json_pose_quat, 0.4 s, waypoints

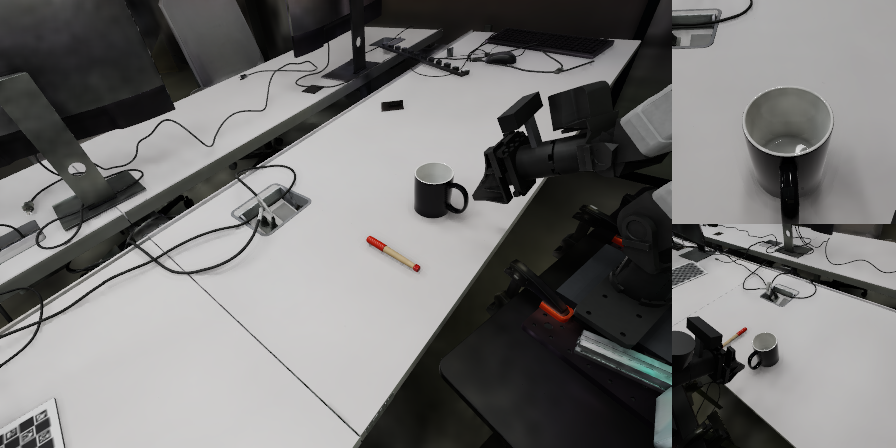R 272 -28 98, 85 17 -49, 19 -98 -2, 42. Camera -26 458 527, 66 -34 -67, -57 -81 -14
{"arm": {"position": [0.272, -0.028, 0.098], "rotation": [0.054, -0.861, -0.077, -0.500], "gripper": 0.042}}

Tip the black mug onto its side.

{"arm": {"position": [0.313, -0.032, 0.107], "rotation": [0.043, -0.795, -0.092, -0.598]}}
